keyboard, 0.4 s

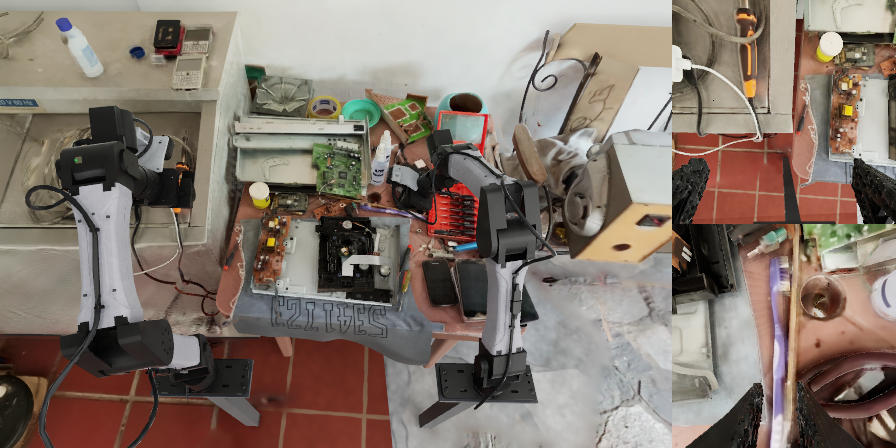R 186 915 640, -48 87 10, 20 0 98, 24. L -319 651 471, 2 89 45, 100 -2 -1, 94. Camera 964, 1 85 53, 100 -1 0

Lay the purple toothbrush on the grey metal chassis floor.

R> x1
